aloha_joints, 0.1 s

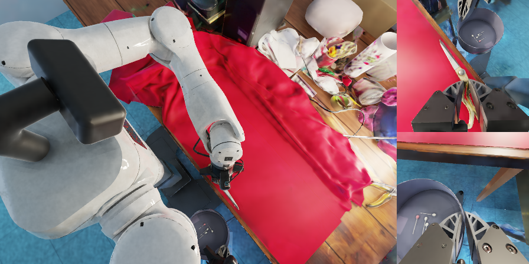R joints -4 62 -58 -115 34 3 15, 32 -416 -42, 50 5 -87, 8 -100 -1, 4. L joints 16 -92 17 -95 -41 46 -32, 174 -207 35, -22 -34 -92, -83 55 0, 18. Camera 107 -161 758, 16 21 -96, 78 -62 0
[0.279, -1.609, 0.300, -1.650, -0.724, 0.802, -0.550, 0.20, -0.066, 1.083, -1.019, -2.003, 0.598, 0.055, 0.260, 0.04]

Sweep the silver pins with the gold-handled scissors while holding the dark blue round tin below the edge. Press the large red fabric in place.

[0.223, -1.451, 0.325, -1.700, -0.705, 0.710, -0.605, 0.00, -0.262, 1.174, -0.842, -2.172, 0.667, 0.067, 0.325, 0.00]
